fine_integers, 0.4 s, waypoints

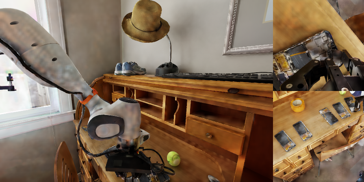R 511 -389 193, 1 0 -100, -56 83 -1, 20. Camera 232 -642 638, 78 60 -19, 61 -79 0
51059,-38853,19344,-9185,29985,-98,2029

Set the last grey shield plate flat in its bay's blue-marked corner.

51581,-40346,21844,-12550,28806,-15,27
